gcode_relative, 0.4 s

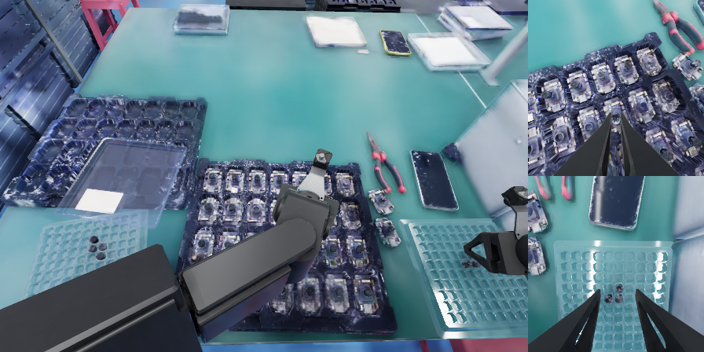R 470 -463 49, 35 0 -94, 2 -100 0, 50. L 565 -127 61, 54 -23 -81, -39 -92 0, 12. Camera 330 -21 518, 55 -4 -83, -2 -100 3

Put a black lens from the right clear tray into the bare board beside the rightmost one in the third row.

T1 G91 G1 X1.3 Y-1.2 Z-8.6 A-0.1 B0.0 C-0.3 S34.9
T2 G91 G1 X-3.1 Y-0.9 Z-7.3 A0.0 B0.0 C0.0 S6.4
